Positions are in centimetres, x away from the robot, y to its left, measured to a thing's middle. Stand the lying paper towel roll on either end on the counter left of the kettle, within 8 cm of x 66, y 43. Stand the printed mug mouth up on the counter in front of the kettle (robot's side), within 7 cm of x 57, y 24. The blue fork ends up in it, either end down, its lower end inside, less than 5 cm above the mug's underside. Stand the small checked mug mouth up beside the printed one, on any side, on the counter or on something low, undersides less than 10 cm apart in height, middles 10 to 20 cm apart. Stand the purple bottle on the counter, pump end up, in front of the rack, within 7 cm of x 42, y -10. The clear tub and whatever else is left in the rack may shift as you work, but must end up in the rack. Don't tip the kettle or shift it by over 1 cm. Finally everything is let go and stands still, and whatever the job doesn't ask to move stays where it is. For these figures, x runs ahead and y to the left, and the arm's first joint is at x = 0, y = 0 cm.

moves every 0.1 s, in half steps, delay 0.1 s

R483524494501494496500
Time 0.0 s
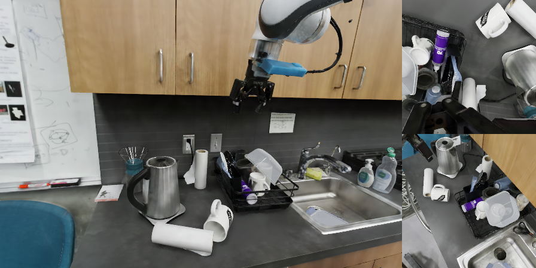C515 R539527408488597519411498454088e619464299

R466548487501488490500
R449568483502482486500
R458556490502484488500
R458558492504484485500
R459558494504484485500
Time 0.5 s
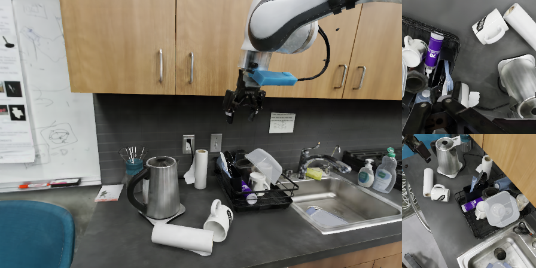C515 R533536405492598518415502448088e616464301

R452566489506482483500
R463550493504486487500
R458554492504486487500
R457558494504486485500
R450566489504484483500
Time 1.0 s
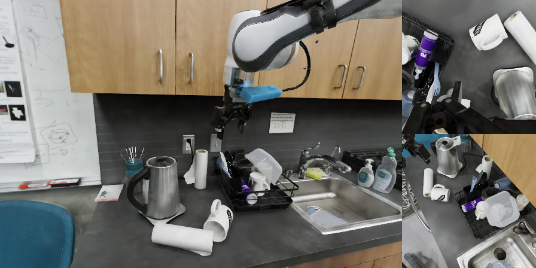C515 R525546402498598518421509439088e611464306

R459552494504488487500
R455554494504488487500
R453556495504486487500
R444564492506484485500
R453548497505488489500
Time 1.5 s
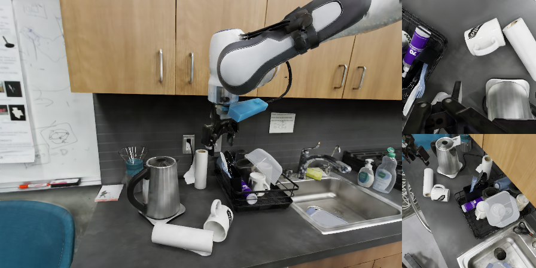C515 R518558398504598519429517432088e605464312

R449550497504488487500
R447552497504486487500
R439560497504484485500
R449548499503488490500
R447552497502488488500
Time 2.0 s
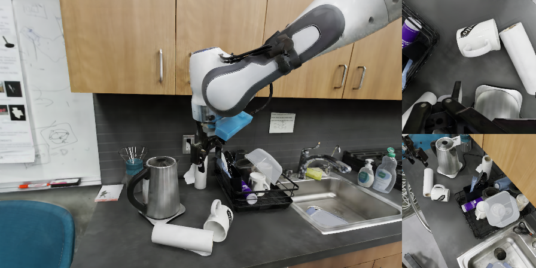C515 R510569395510597521438523425088e598466319

R443554500504486487500
R437562495506484485500
R447548497505490489500
R445552496504490487500
R445556498504488485500
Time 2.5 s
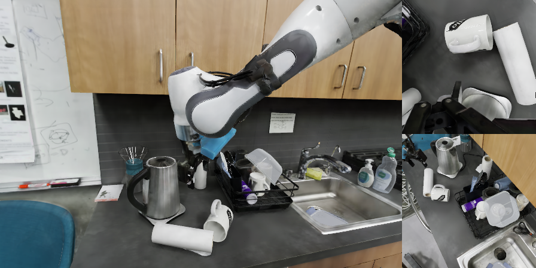C515 R502581392515596523448528419088e589470326

R439562495504484483500
R453548497502490486500
R451552497504490485500
R449554497504488483500
R441560494505484481500
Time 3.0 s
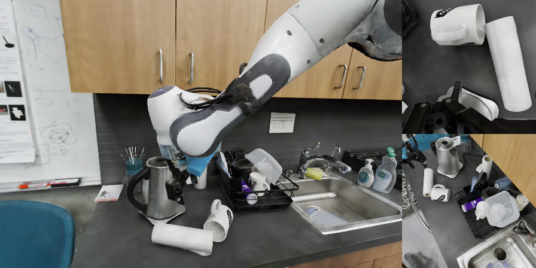C515 R494592389520595526458532415088e580476332

R451546497504490485500
R449550495504490485500
R447554497506488485500
R445558498506486483500
R453548499506490485500
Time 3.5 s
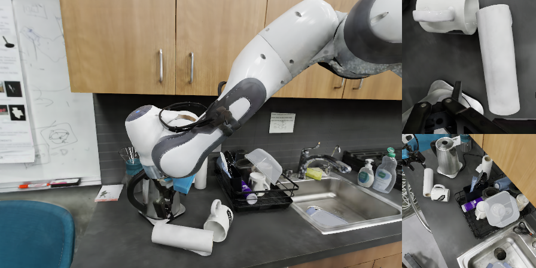C515 R486603386525593529470535411088e570483337

R456544500504490487500
R460534506506492487500
R465528507506492489500
R469522509505492489500
R473518508505494491500
